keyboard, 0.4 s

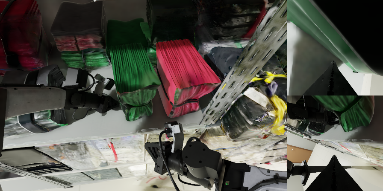R 16 496 157, -76 43 50, 64 64 42, 0. L -108 560 350, 71 65 27, 65 -47 -59, 0. Camera 574, 0 82 58, 100 -1 0

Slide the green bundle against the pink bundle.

L> d43 s12 i4 e1 l3
